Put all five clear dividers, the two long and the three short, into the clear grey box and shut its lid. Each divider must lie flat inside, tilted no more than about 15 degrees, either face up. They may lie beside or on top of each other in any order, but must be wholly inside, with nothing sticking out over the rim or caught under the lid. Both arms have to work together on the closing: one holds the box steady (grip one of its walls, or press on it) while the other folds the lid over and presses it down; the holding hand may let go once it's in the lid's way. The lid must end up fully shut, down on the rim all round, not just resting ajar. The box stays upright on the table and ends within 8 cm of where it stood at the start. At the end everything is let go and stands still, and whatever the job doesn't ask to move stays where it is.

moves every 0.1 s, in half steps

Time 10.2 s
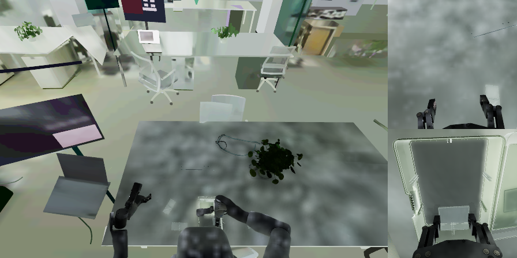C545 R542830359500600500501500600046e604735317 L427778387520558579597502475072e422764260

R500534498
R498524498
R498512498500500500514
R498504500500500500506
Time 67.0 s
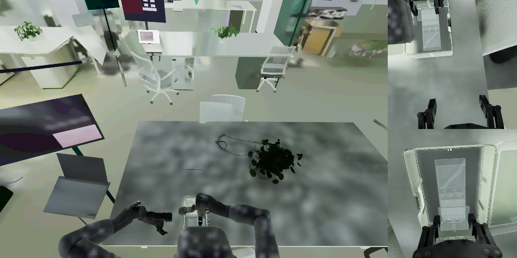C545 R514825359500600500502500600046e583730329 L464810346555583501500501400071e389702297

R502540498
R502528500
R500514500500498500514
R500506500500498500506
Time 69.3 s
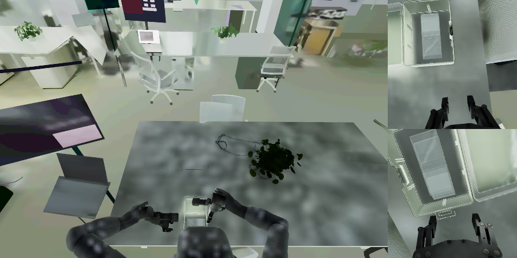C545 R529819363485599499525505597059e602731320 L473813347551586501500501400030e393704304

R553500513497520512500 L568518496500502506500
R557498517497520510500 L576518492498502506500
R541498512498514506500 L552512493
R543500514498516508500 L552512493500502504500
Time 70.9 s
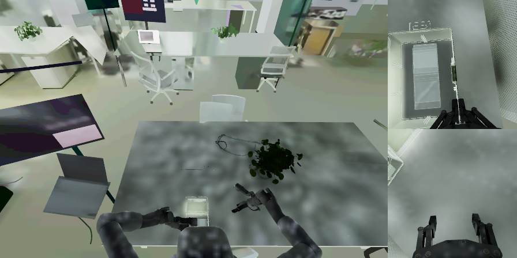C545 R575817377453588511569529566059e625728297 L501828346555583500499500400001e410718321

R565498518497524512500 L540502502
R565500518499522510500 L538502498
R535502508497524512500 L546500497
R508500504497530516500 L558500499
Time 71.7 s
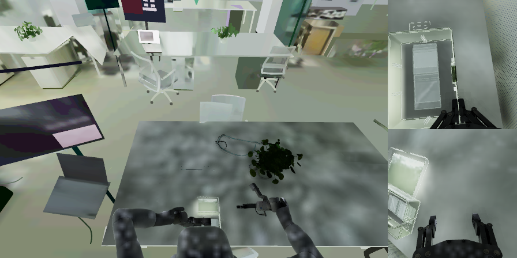C545 R584816381441576529580550532059e627731289 L521828346556583500499500400001e422723327

R502502496495530518500 L520500501
R504502498495532516500 L506500500
R474508506498518508500e489530479
R445514511e476538497
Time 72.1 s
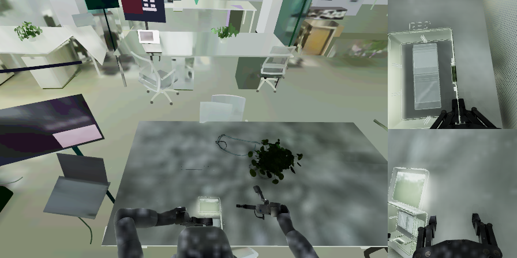C545 R582817382441572537580557517059e626735284 L523828346556583500499500400001e424724327

R448506509
R455504511
R445510517
R429506518
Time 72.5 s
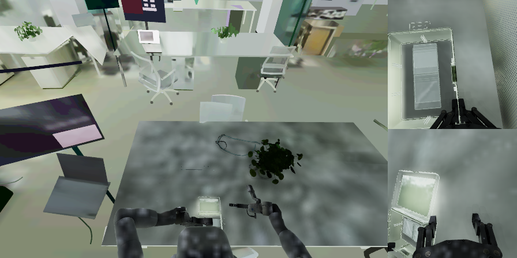C545 R571819385441571538580557517059e622740286 L523828346555583500499500400001e424724327

R431506520
R433510520
R437510516
R463506510
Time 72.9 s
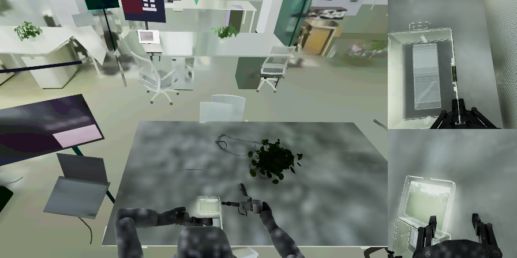C545 R559821388440571538580558518059e616745289 L523828346555583500499500400001e424724327

R474512506
R476520505
R474520504
R480514503
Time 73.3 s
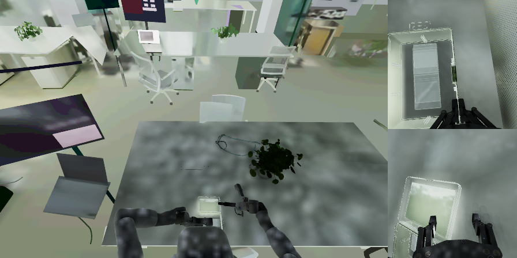C545 R554824389440571537580558518059e613748291 L523828346555583500499500400001e424724327

R484512503e482514501
R486512503e484514501
R488510501
R490508503
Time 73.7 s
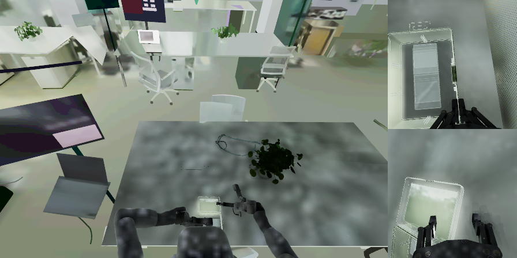C545 R552826389440571537580558518059e610750291 L523828346555583500499500400001e424724327

R488508503
R488508503
R494506502
hold
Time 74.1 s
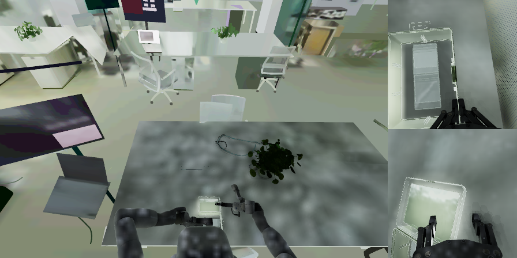C545 R550827389440571537580558518059e609750292 L523828346555583500499500400001e424724327

hold
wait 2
R488500501
R478500499
R468498498
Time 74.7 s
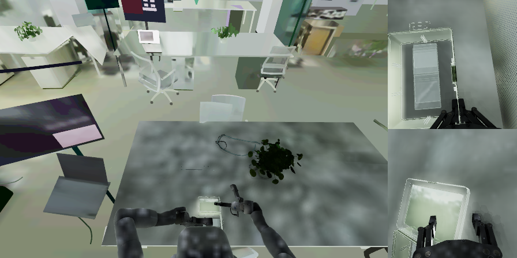C545 R547827390441571538580557518059e608751292 L523828346555583500499500400001e424724327

R470498498
R482498499
R494498498
R494480498508490498500
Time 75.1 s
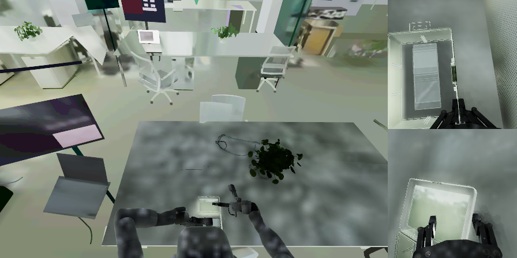C545 R545827389441571538580557519060e608751292 L523828346555583500500500400001e424724327

R494460500516480493500
R494448498519476489500
R494446492521476487500
R493448482521474489500
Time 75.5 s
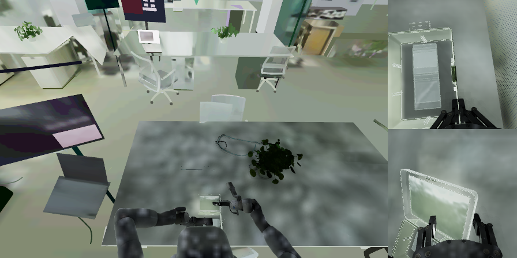C545 R544818388441571538580545540060e613747292 L523828346555583500500500400001e424724327

R495452476521472491500
R494456472522472493500
R494460468520472493500
R496466460520472493500
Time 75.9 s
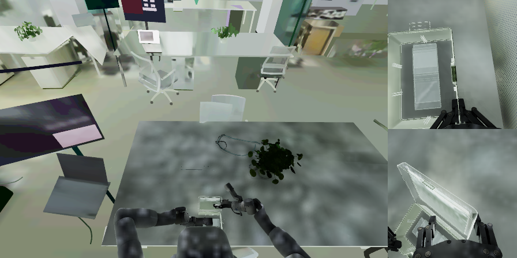C545 R543809382438569536572533561060e620741289 L523828346555583500500500400001e424724327

R496470458522472493500
R499480452521472491500e526478472
R501486450520472491500e524478471
R501490454520474495500
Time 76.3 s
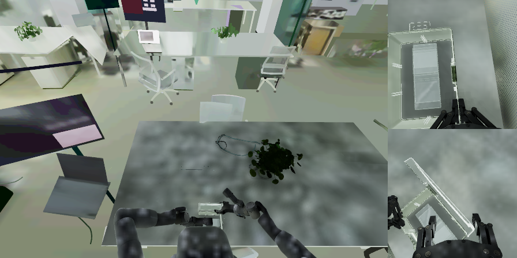C545 R543804374434567535559517579060e626736284 L523828346555583500500500400001e424724327

R504496458522474495500
R505506456520474493500
R506508460520474493500
R508510461520474493500 L500500500500500500523
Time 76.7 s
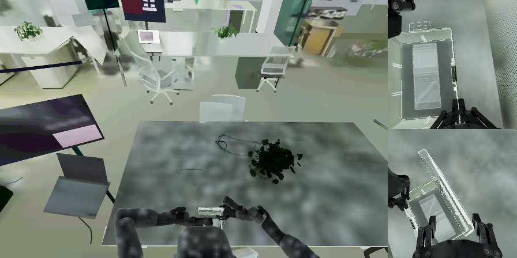C545 R543804366431565533542500591060e629731281 L523828346555583500500500400004e424724327

R508512461520474493500 L500500500500500500523
R506512472512482495500 L500500500500500500517
R503510482506490498500
R503506488506494500500 L488480499
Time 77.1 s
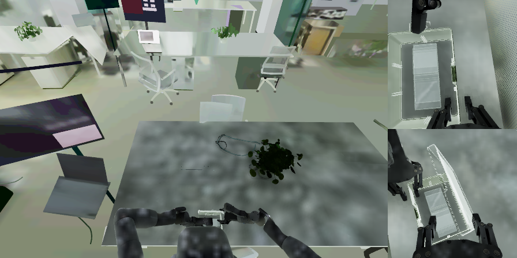C545 R544806361429563530531490594060e631729280 L522827346556583500499500400023e423723327

R505508488506494500500 L476458499
R505508488504494498500 L456452505
R505508490504494498500 L444456503
R504506492504494498500 L436462504
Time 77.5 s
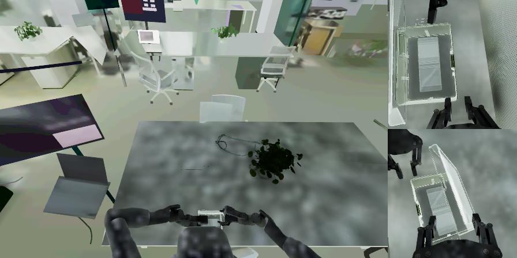C545 R544807360428563530527486595060e631729279 L514819346556583500499500400023e414717324

R504506492502496498500 L434468502500500502540
R504504492502496500500 L432472502500500500540
R504504492504496500500 L430474502500500500536
R504506492 L450484503500498502517
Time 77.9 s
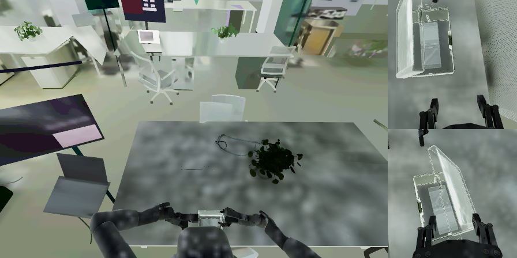C545 R545807358427562529524483596060e631729279 L501813346555583500499500400067e404710318

R505512488506490498500 L452486501502498500507
R505518482514482497500 L438484498
R507522482514484497500 L432486502
R505526478516480495500 L464492502
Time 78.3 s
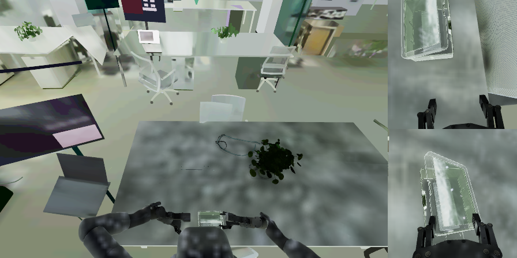C545 R546811355426561526512473596060e631729278 L490810346556583501500501400071e398707311

R505530476522476495500 L490498501
R513520475506488494500
R522508471488500493500
R511480479481502489470
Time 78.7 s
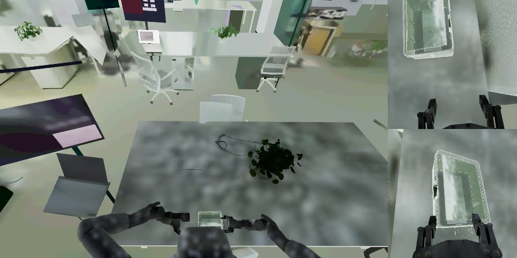C545 R548814349427565521503473596054e631728278 L489810346556583501500501400071e397706311

R497462486477502485470
R464470500479502485460
R444494505477504483466
R430508500475504485479e460558538
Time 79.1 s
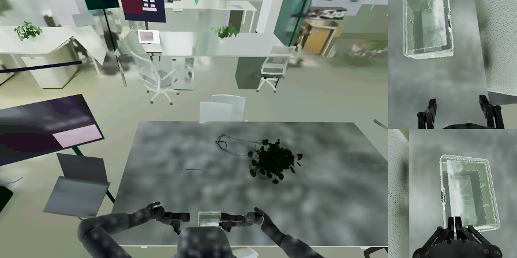C545 R542812348437577510504491599001e630729282 L489810346556583501500501400071e397706311

R436510502479502487500e458554538
R452506503486502493500
R476516503494500496500
R492528500
